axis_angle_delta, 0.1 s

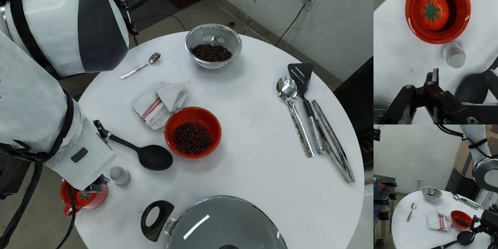R 599 -315 131, 0 0 -100, -73 68 0, 60. Camera 812 -285 579, -30 34 -89, 75 67 0

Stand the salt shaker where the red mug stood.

position: -0.1 0.1 -2.5; rotation: 0.43 -0.89 -0.16 0.1; gripper: 6.0
